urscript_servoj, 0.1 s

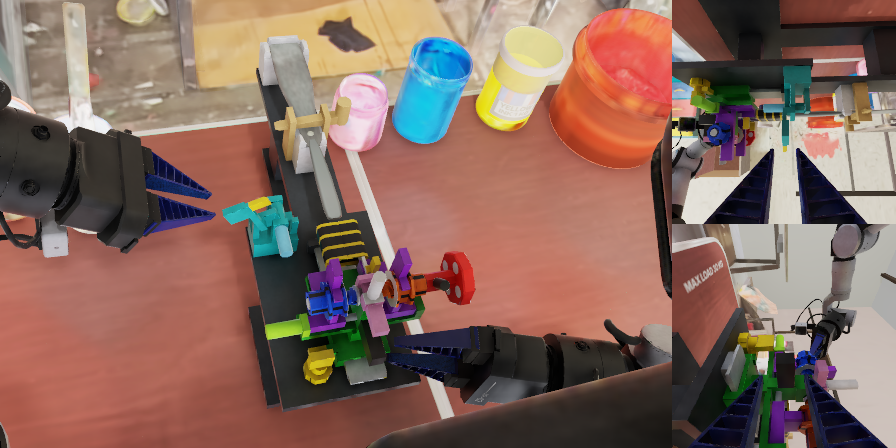R joints 8 -36 27 -98 -138 49 56, 250 -26 204, 30 95 -1, 0 1 100, 43. L joints -45 46 -12 -64 104 91 -6, 429 146 269, -2 -80 -60, 100 -4 1, 24. Camera 38 198 856, 49 -26 -83, -28 -95 14
servoj([0.1429, -0.6341, 0.4703, -1.7168, -2.4009, 0.8539, 0.9823]) # right
rq_move(149) # right
servoj([-0.7885, 0.8021, -0.2129, -1.1238, 1.8099, 1.5903, -0.1123]) # left
rq_move(196) # left

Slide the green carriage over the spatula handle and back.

servoj([0.1185, -0.6113, 0.4992, -1.7240, -2.3804, 0.8174, 0.9972]) # right
rq_move(151) # right
rq_move(197) # left
